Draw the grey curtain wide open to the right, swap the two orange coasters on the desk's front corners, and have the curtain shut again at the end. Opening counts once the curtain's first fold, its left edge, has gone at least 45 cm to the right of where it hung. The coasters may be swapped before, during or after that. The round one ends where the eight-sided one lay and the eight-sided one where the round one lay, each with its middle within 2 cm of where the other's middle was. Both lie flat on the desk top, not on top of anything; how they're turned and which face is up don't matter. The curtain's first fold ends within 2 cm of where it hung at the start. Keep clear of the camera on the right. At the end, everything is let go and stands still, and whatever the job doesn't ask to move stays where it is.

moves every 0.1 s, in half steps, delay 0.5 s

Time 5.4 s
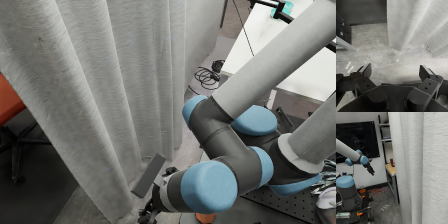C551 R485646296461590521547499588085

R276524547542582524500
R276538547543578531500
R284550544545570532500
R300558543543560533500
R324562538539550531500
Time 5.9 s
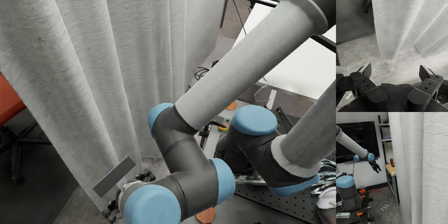C551 R465644300469585542571492570085

R355558531532538529500
R394546523525528522500
R431532517515518514500
R461520510509510509500
R477510506505506504500
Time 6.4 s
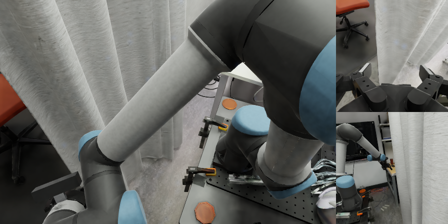C551 R433650306479569570593493535085

R488504504
R494502502
R497500502
hold
hold
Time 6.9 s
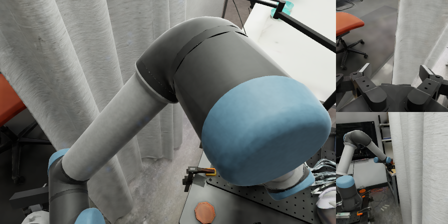C551 R418656310483558580598500521085

hold
hold
hold
hold
R498502511503504500479
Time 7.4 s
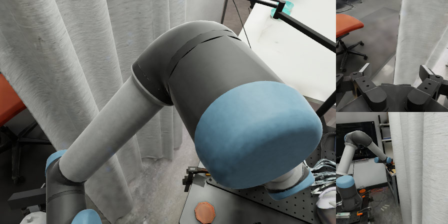C551 R417657310484557581598500520085

R496506522506508501479
R494508533506512501479
R493510539508514501490
R494510543508516501482
R493510546510516500489
R495510548510516500489
R495508545510516500489
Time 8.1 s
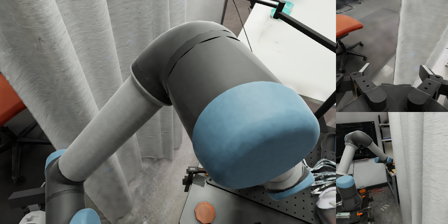C551 R417657311485556581598500519078

R496508547510516500488
R496506547510516500490
R497506548511518502490
R498504543508516501490
R499504537507512503495
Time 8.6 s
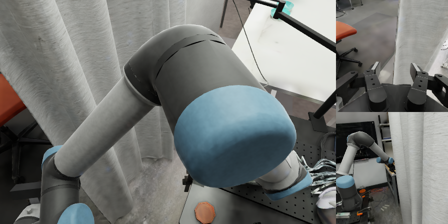C551 R416658318491552585599500511053

R499502530504508502500
R500502524503504500492
R501500519502502499492
R500502514502500499487
R501502509500500500487
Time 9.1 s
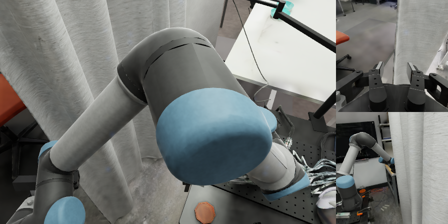C551 R415659324498548588600500502042

R502502506500500500465
R502502503500500500466
R501500502500500500473
R501500502500500500474
R501500502500500500489
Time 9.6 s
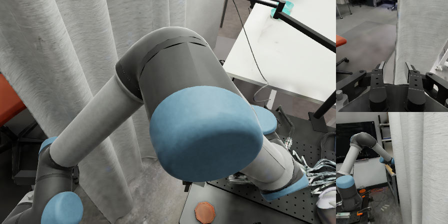C551 R415659328500547588600500500035

R500500500500500500495
R500500500500500500495
R500500500500500500495
hold
hold
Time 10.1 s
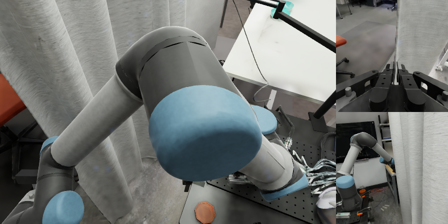C551 R415660329500547588600500500005

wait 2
R502500503
R505500507
R507500517
R510500525
R513500532
R515500538
R517500542
R519500545
R519500545
R521500547
R521500547
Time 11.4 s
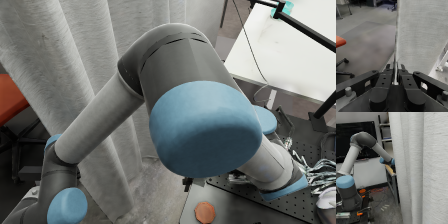C551 R416660331500546589600500500005

R518500543
R518500543
R518500543
R518500543
R519500545
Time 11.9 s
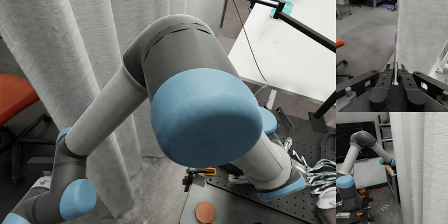C551 R419660338500546589600500500005

R518500546
R518500546
R518500546
R518500543
R518500543
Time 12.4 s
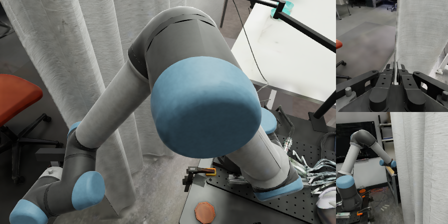C551 R421660345500546589600500500005

R518500543
R518500543
R519500545
R519500545
R519500545
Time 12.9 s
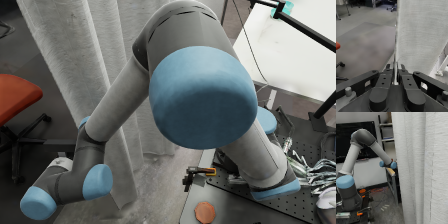C551 R424660351500546589600500500005

R519500545
R518500543
R518500543
R518500543
R518500543
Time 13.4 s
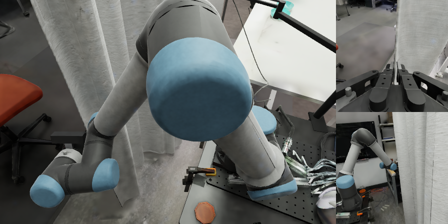C551 R427659358500546589600500500005

R519500545
R518500546
R518500546
R518500546
R517500542
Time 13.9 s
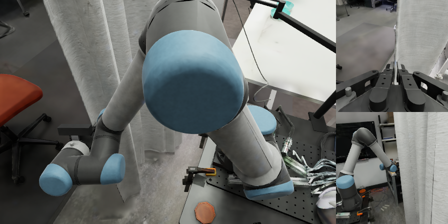C551 R429659365500546589600500500005

R517500542
R515500543
R517500545
R517500545
R518500546
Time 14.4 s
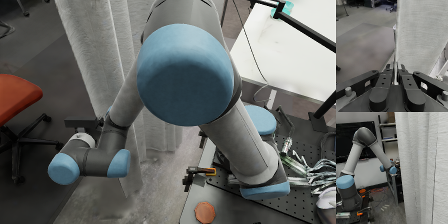C551 R432659372500547588600500500005

R518500546
R516500547
R515500543
R515500543
R517500545
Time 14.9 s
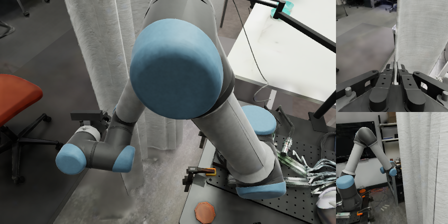C551 R435659378500547588600500500005

R517500545
R518500546
R518500546
R516500547
R516500547
